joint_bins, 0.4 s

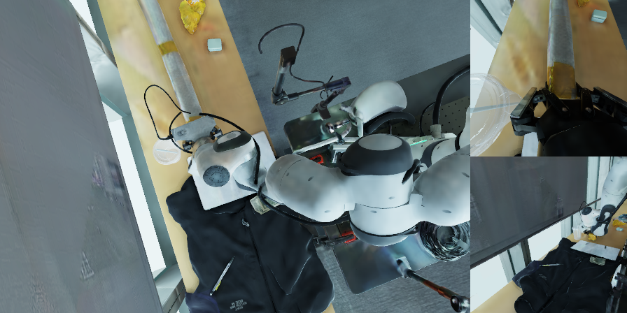R joints 6 72 -35 -89 -13 163 -87, 628 -365 33, 4 -62 -79, -100 -8 1, 63. Camera 588 -75 1076, -5 -15 -99, -95 32 0

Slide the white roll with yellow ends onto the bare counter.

129 128 128 128 129 128 128 79
